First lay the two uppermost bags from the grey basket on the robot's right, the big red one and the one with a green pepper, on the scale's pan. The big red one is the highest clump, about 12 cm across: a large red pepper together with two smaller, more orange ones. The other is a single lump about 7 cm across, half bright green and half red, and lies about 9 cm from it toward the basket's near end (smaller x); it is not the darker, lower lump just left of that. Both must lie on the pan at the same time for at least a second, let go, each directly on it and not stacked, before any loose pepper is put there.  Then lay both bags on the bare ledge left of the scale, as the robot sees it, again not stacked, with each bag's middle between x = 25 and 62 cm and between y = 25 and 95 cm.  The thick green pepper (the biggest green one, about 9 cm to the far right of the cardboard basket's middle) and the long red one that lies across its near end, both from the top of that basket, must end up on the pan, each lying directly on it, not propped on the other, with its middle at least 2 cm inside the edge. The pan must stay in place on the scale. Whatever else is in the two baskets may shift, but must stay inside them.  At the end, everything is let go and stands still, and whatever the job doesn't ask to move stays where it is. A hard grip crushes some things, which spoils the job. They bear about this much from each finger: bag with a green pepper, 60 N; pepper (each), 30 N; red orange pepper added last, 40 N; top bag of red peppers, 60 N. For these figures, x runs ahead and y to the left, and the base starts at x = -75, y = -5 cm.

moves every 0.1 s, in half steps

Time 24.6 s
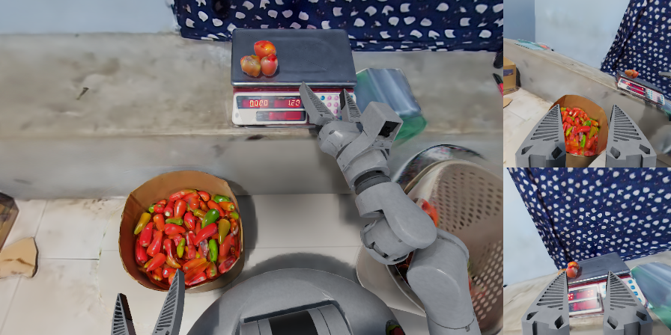C562 R538615358482519597594532511093e582638207 L449643260481537591590469531119e497592105 E500536

R538530442495502503500
R542530443495502503500
R542526441495500503500
R539524445495500503500
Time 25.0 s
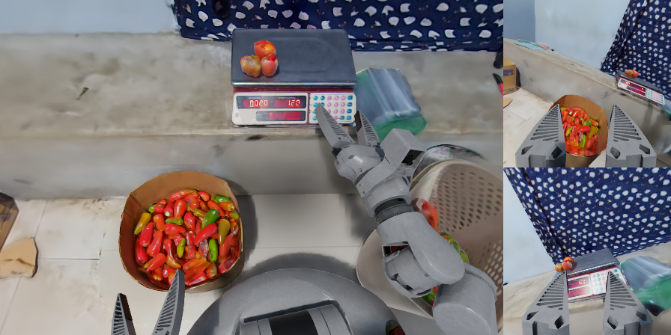C562 R547619347483521596594534509093e587639194 L449643260481537591590469531119e497592105 E500536

R539526445495502503500
R542526441495502505500
R539524445495500505500
R539526445495500503500
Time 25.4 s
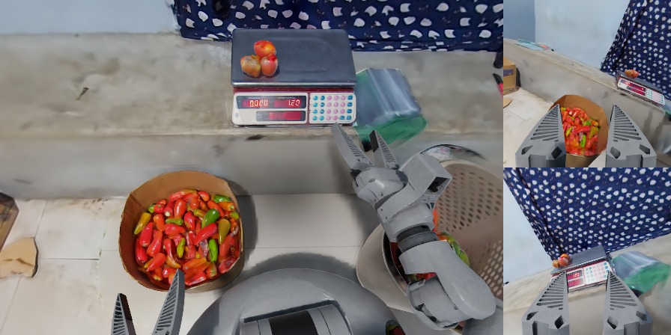C562 R555623337483522596593536508093e593637180 L449643260481537591590469531119e497592105 E500536

R540526441495502503500e516476418
R538524442495502505500e514474419
R544524443495502503500
R544524441495502503500
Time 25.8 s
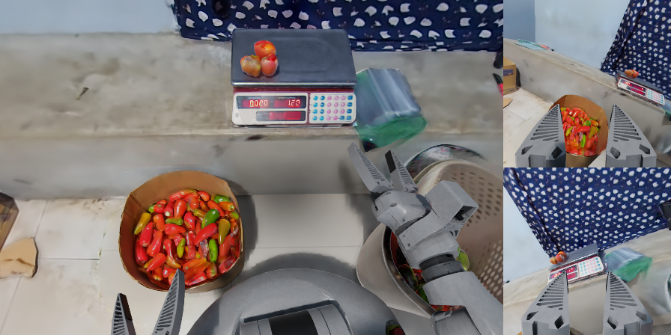C562 R563627326484524596592538506093e597631165 L449643260481537591590469531119e497592105 E500536

R540526443495502505500
R540526443495502505500
R545526439495502505500
R542524443495502503500
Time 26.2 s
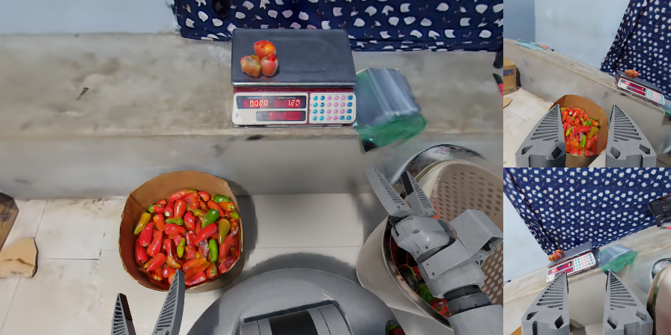C562 R571630317484525596591541505093e600623152 L449643260481537591590469531119e497592105 E500536

R542526443493502503500
R544526441493502505500
R542526443493502505500
R543530445489502502500
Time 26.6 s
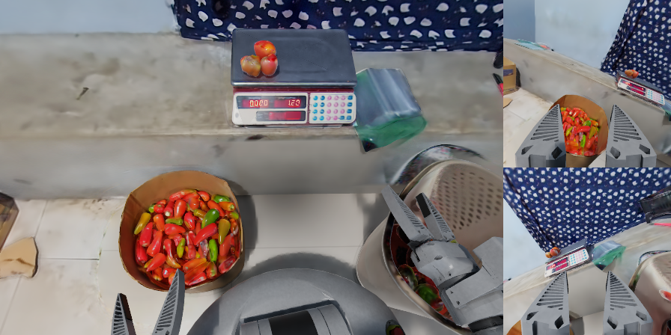C562 R579634306484528595590543503093e602612139 L449643260481537591590469531119e497592105 E500536

R544530443487502502500
R539528447487502502500
R541532447485502503500
R543536447483502503500
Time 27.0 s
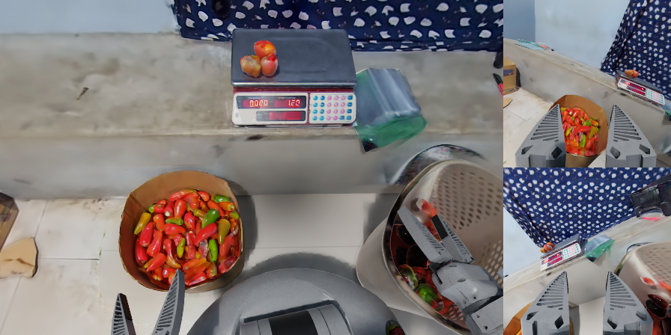C562 R589641295485536592590544497093e603600130 L449643260481537591590469531119e497592105 E500536

R539538448482502500500
R537542448478500500500
R537544448476500499500e533458488
R532544451476500499500e536462493
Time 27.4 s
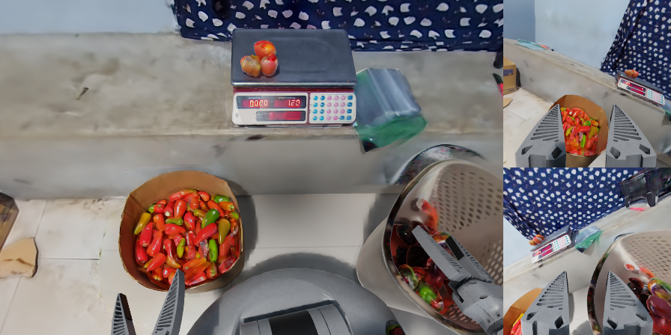C562 R597648286486549586590543490093e607592127 L449643260481537591590469531119e497592105 E500536

R530546451472498499500
R532550451468498498500
R525544458474498497500
R524546460472498497500
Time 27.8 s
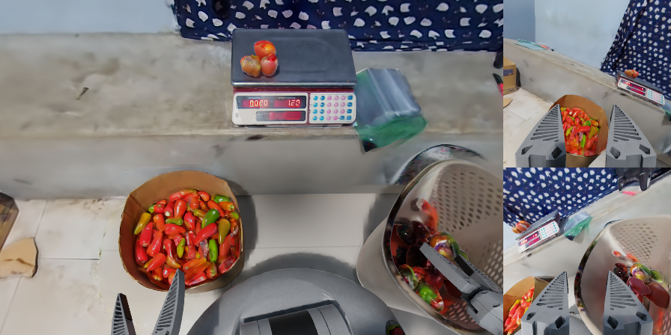C562 R603655279487562577590539484093e615589129 L449643260481537591590469531119e497592105 E500536

R533554456464498497500
R518536471474496497500e563492533
R517536475474496497500
R527548465466498497500
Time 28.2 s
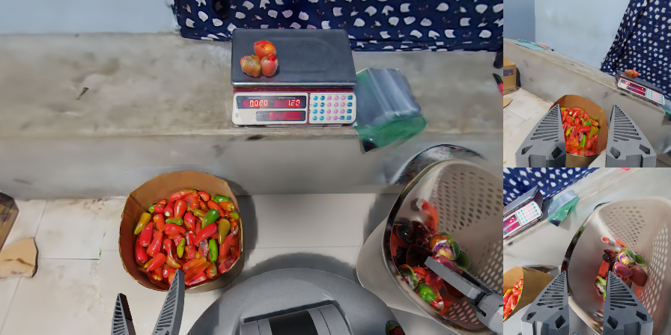C562 R610666270488579560591533474093e630588138 L449643260481537591590469531119e497592105 E500536

R530554463462496495500
R527550469462494495500
R514528482476494497500
R511524486480496496500
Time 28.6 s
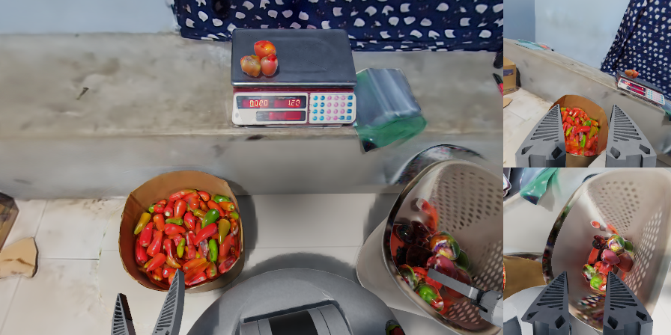C562 R615675265490591541592524470093e644585152 L449643260481537591590469531119e497592105 E500536

R514530480476498497500e551464563
R517528485478496498500e550456565
R513522486484498497500
R509516485486498497500
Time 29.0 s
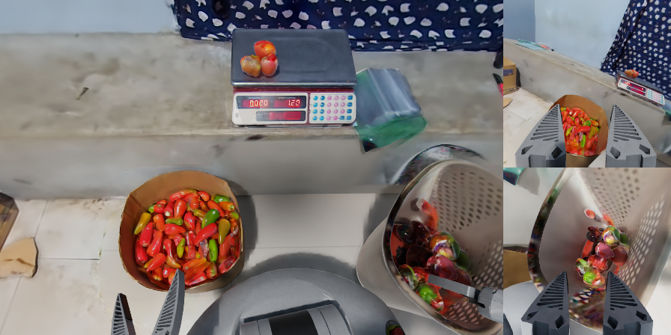C562 R618680262491595529593519468093e652580162 L449643260481537591590469531119e497592105 E500536

R507514487488500500500
R508514489490498500500e522464535
R504512489490498498500e522458535
R503514484490500498500
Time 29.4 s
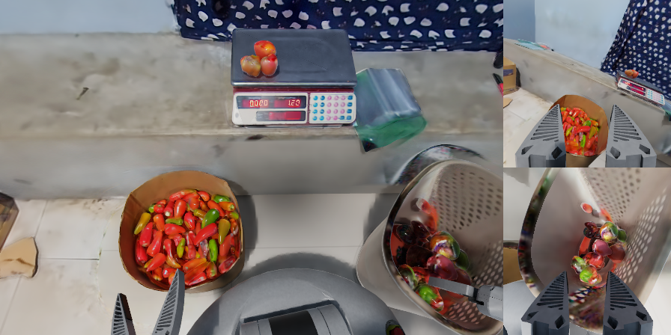C562 R619682261492597522593516468093e655575168 L449643260481537591590469531119e497592105 E500536

R504510489490500500500
R506508491492500500500
R504508491492498498500e511472527
R500506490494498499500e510468522
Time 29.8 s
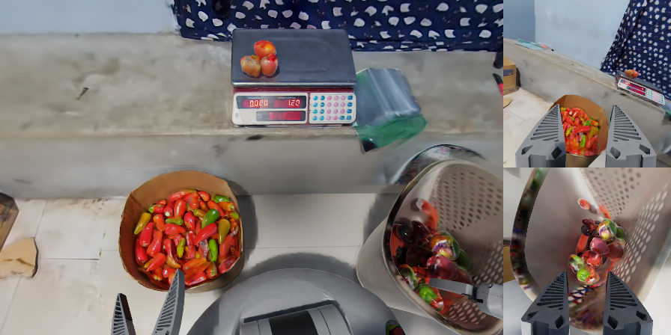C562 R621684260492598518594513467093e657572173 L449643260481537591590469531119e497592105 E500536

R498506487
R499502494
hold
hold
hold
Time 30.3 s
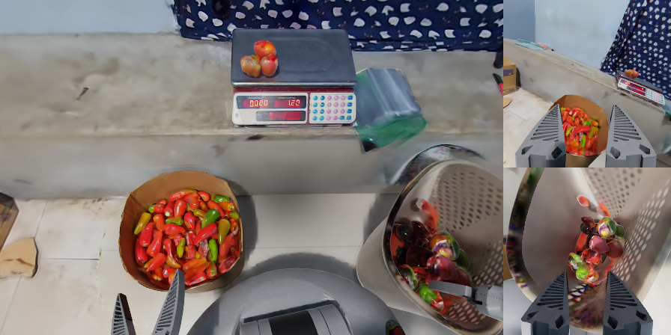C562 R621684259492598517594513467093e658571174 L449643260481537591590469531119e497592105 E500536

hold
hold
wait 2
R495526495491500504500
R488552489485500505500
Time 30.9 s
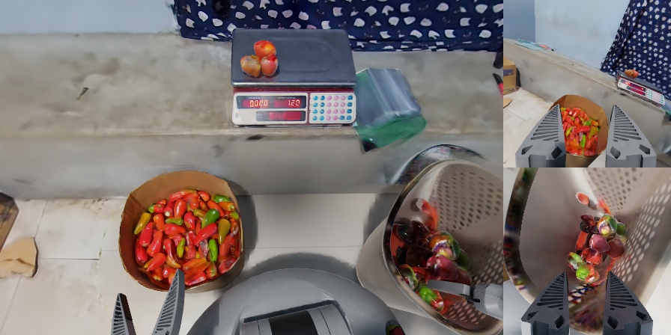C562 R620688258491599513593513466093e658571177 L449643260481537591590469531119e497592105 E500536

R485562485485496505500
R483560491487496506500
R489550496491498502500
R490538498
